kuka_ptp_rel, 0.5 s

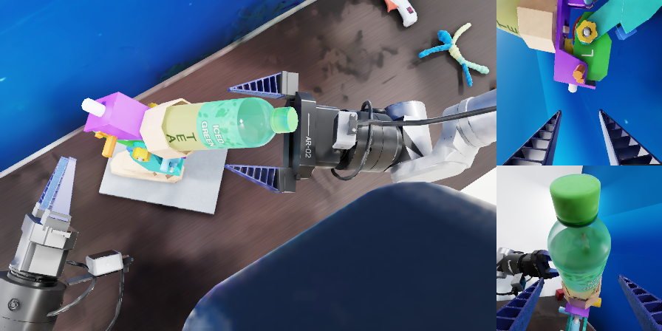R joints -45 -66 94 -95 128 74 77, 345 -101 283, 43 81 40, 82 -54 21, 102. L joints 0 29 -7 -99 140 39 -33, 427 116 258, 65 -74 14, 51 30 -81, 53. Camera 136 6 878, 25 -15 -96, -52 -85 0

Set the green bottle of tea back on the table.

R: PTP_REL {A1 -0.88, A2 0.51, A3 -0.59, A4 -1.32, A5 -1.00, A6 -2.03, A7 -0.77}
R: GRIP(102.8)
L: PTP_REL {A1 0.00, A2 0.12, A3 -0.02, A4 -0.09, A5 -0.03, A6 -0.04, A7 -0.03}
L: GRIP(54.9)
